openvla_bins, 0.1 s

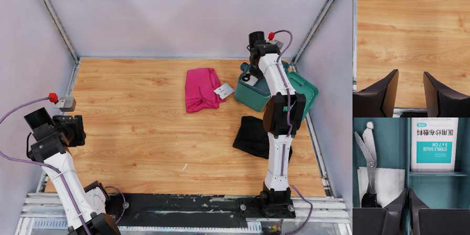R 374 -180 1075, 47 3 88, 78 45 -43, 2. L -346 59 861, -1 -26 96, 100 -2 1, 37. Camera 979, -1 -50 -87

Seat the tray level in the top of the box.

127 131 129 135 126 128 0 128 128 128 128 128 128 110
